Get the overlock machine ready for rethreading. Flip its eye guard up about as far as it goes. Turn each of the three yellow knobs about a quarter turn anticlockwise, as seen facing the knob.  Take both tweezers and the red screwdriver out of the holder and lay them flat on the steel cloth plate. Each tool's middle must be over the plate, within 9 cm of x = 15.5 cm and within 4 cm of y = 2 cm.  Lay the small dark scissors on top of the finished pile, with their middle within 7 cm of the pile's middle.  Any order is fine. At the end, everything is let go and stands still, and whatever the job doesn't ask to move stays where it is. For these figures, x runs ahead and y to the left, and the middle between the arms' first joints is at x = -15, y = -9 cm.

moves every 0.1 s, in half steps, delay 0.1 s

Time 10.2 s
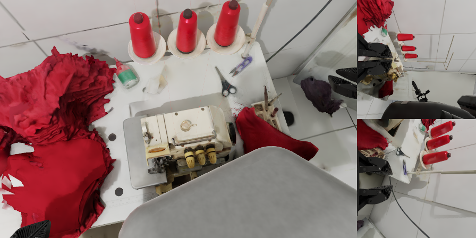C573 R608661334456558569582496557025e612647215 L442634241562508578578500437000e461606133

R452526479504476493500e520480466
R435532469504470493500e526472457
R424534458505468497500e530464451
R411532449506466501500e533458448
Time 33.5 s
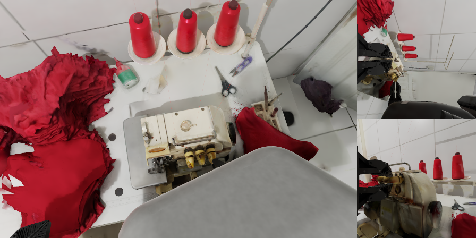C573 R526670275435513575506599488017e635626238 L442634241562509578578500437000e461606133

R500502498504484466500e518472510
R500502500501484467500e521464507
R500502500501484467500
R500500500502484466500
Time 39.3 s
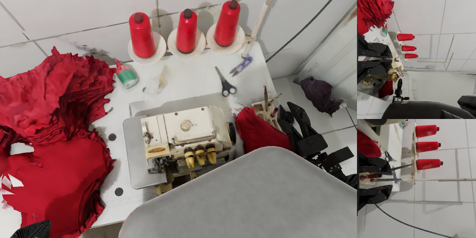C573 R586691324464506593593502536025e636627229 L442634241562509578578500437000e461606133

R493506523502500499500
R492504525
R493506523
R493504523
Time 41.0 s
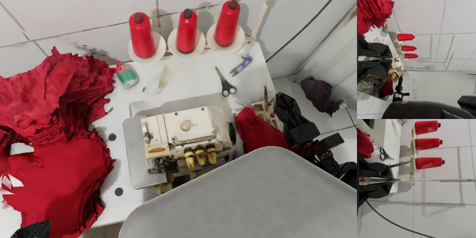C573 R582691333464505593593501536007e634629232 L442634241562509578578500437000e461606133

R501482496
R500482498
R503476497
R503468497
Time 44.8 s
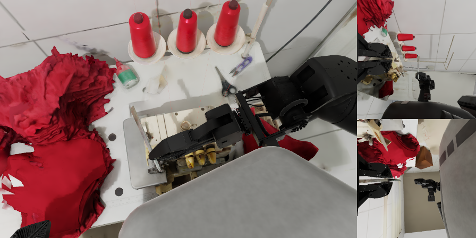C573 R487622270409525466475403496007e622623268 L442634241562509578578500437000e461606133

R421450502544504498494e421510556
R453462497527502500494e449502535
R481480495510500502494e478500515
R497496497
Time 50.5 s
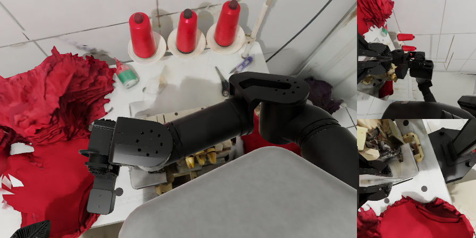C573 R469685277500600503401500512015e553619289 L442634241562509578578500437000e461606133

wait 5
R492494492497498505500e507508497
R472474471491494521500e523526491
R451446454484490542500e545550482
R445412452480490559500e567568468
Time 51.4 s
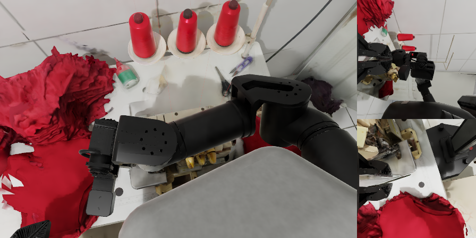C573 R464681274489599500401490508015e555623288 L442634241562509578578500437000e461606133

R455384473482494568500e582578455
R475368500490502571500e589578445
R502368527499508567500e590570439
R526386539506510555500e584556439
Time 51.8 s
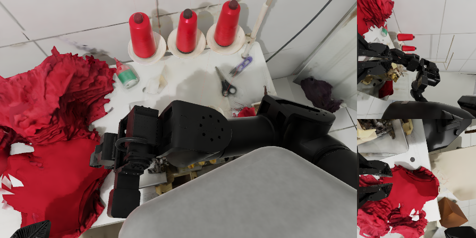C573 R456658271445583491416446506015e570636280 L442634241562509578578500437000e461606133

R534412539509510539500e566540447
R529448525507508524500e543524465
R514480509502504511500e520510484
R506498501
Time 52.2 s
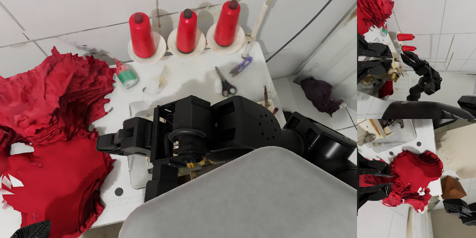C573 R461643277426568499432427507015e581644271 L442634241562509578578500437000e461606133

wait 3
R500498498e501502496
R499494494492500506500e504512482
R500488492484500515500e511522463
R504484493476502523500e515532442
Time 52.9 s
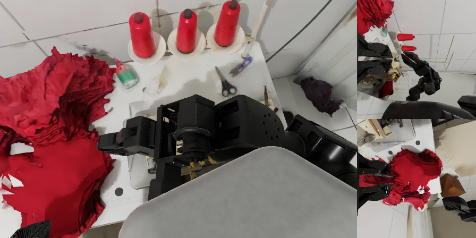C573 R461641277424565496435424510015e583645268 L442634241562509578578500437000e461606133

R508480500469504530500e520538424
R519480506463508535500e524540407
R534478520460514538500e529536392
R554480531459520542500e532530378
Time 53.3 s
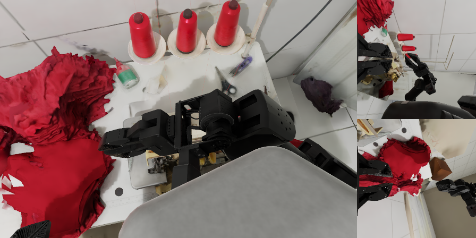C573 R463636276411544487454415528015e587652253 L442634241562509578578500437000e461606133

R574484544459526544500e537520369
R597492551459530542500e538506363
R618498556464536541500e538492361
R637506556469540538500e538480361
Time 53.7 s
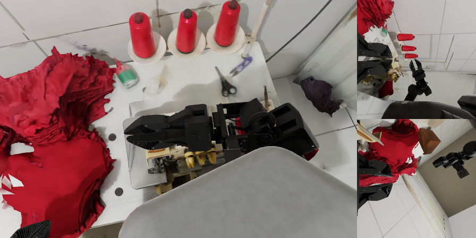C573 R479630284401509495490417555015e594655227 L442634241562509578578500437000e461606133

R651514549472542531500e537466369
R656514542478542526500e534458381
R651512529483540521500e531452394
R639512520486536515500e525450411
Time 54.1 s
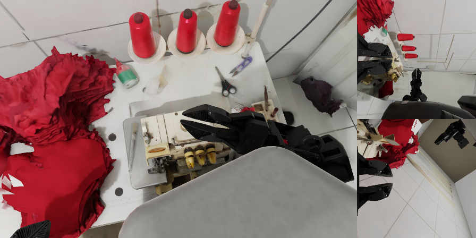C573 R508629293404487523525429565015e601648203 L442634241562509578578500437000e461606133

R619510509490528510500e521454429
R589508504492522506500e514464450
R555506502495514503500e507478469
R522504501e501492488
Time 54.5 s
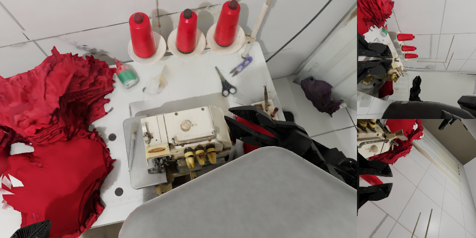C573 R530629294411482541542435563015e605640190 L442634241562509578578500437000e461606133

R506502501
hold
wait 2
R517522524493508503500e494504501
R561576582475532509500e478510499
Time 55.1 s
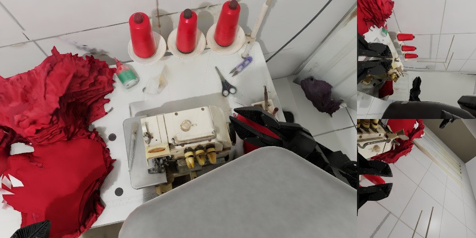C573 R532630295412482543544436563015e605640189 L442634241562509578578500437000e461606133

R621650635453560516500e460518497
R669718640439578517500e448520496
R684754600437580516500e445520498
R661738548444568512500e451518501
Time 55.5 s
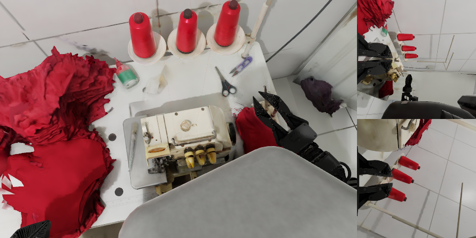C573 R558663319441495581576463553015e598642188 L442634241562509578578500437000e461606133

R602664511462544506500e465512502
R541564501487518503500e485506503
R507510504
R499498504
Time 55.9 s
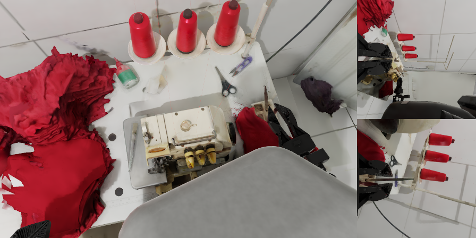C573 R576691322464512593590477538015e592644188 L442634241562509578578500437000e461606133

hold
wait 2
R496502507500500498505
R495504511500500498505
R494506517500498498510e539498517
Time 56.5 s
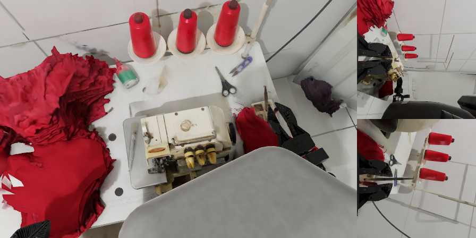C573 R576690323464512593590476537017e592645189 L442634241562509578578500437000e461606133

R491510521500498498508e550496522
R488512518499498498506
R486512517
R492508519e535498525
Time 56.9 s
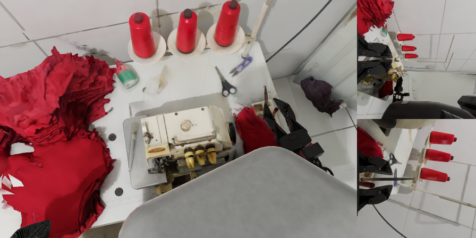C573 R575692327464512593589475538026e598645192 L442634241562509578578500437000e461606133

R491508521e545496529
R488512518
R486510517
R495506511500500500474e515500516
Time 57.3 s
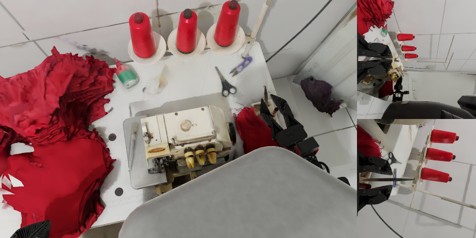C573 R573694331464512593589475538026e603645197 L442634241562509578578500437000e461606133

R499502504500500500474e516496510
R498502500500498500482
R498500500500498500493
R500500500500500500493
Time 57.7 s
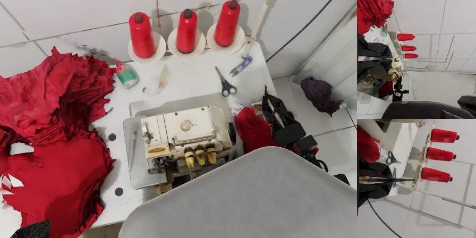C573 R573694332464512593589475538008e604645198 L442634241562509578578500437000e461606133

R500500500500500500493
R498490501
R493480503
R491472502
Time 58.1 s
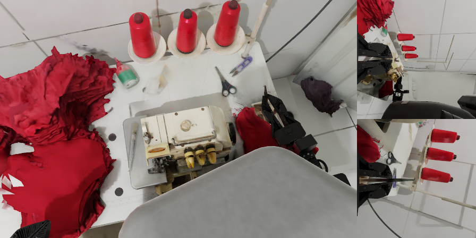C573 R572694332464513593589475538008e605645198 L442634241562509578578500437000e461606133

R489466504e525486498
R493472503e529484499
R487474501
R485474501
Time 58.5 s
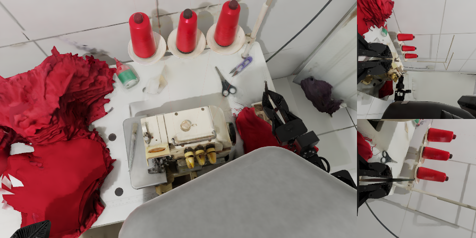C573 R571688333464512593589475538008e608643197 L442634241562509578578500437000e461606133

R489474502
R494482501
R500492500
hold
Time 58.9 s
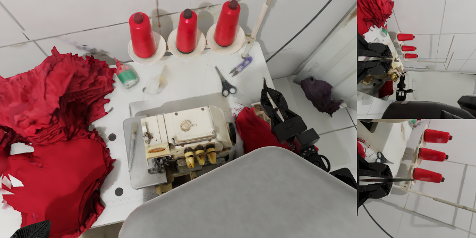C573 R569684333464512592589475538008e609642197 L442634241562509578578500437000e461606133

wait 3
R492490498502496500493e502498499
R470462497506488501493e504498501
R442422495513476505493e506496501
R415384485519464508493e509496504
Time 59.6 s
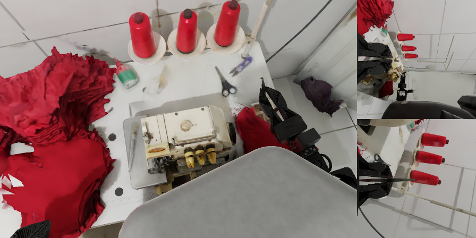C573 R565679332458509590587475543008e610642196 L442634241562509578578500437000e461606133

R399358468525456508493e513494505
R387336445529448507493e515494506
R386330418532442503493e515492506
R391330393537440500493e517492506
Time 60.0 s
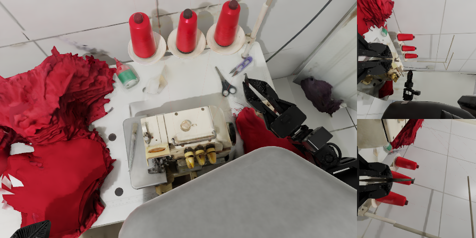C573 R543651323430493571569470566008e612641197 L442634241562509578578500437000e461606133

R401344370538440496493e517492506
R416364355536442494493e515492506
R434386351537446492493e515492506
R452412360535452490493e513494507
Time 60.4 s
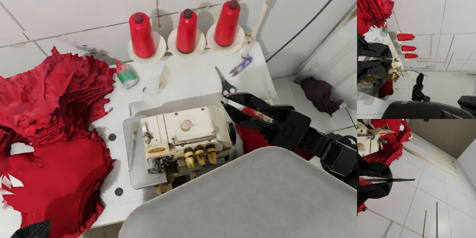C573 R524621296407482531536449578008e615639199 L442634241562509578578500437000e461606133

R466436379529460490493e511494507
R480458407522470493493e509496504
R490476444513482495493e505498503
R497490479507494497493e502500500
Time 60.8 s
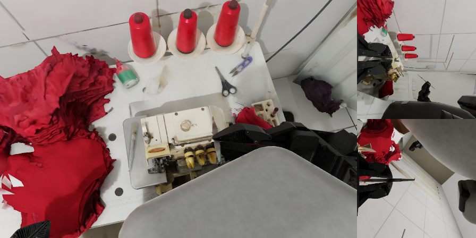C573 R518609274401485503513434574008e617638200 L442634241562509578578500437000e461606133

R499498496
hold
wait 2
R498502501e498502501
R491508504498498500493e492510508
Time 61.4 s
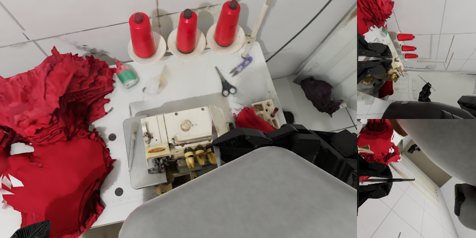C573 R517609272401485501511432573008e617638200 L442634241562509578578500437000e461606133

R478514507496496501493e483520519
R464520512494492499493e474530531
R450524511492488498493e467538544
R435524507494484499493e459544554
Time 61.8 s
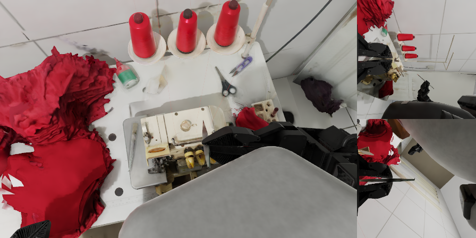C573 R512612274401487498507435575008e614642204 L442634241562509578578500437000e461606133

R420528500493480496493e451546562
R408528491494476492493e446544574
R394526478496470491493e439540586
R385526465499464487493e432536597
